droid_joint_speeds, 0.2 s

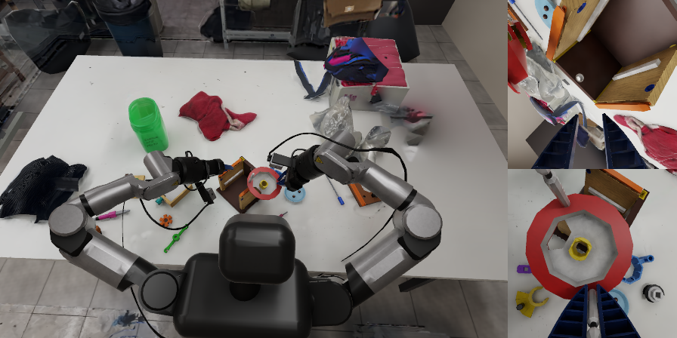R joints -117 -81 83 -104 55 -67 59, 392 -98 188, 19 46 -87, 98 -19 11, 10. L joints 73 129 92 -119 -71 -31 37, 450 97 171, 49 -60 -63, 13 77 -63, 27. Camera -130 -32 1051, 55 3 -83, 5 -100 0

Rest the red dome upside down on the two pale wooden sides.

[-0.10, 0.09, 0.04, -0.02, 0.05, 0.03, 0.41, 1.00, 0.10, -0.06, 0.03, 0.05, 0.21, 0.07, 0.13, 0.73]
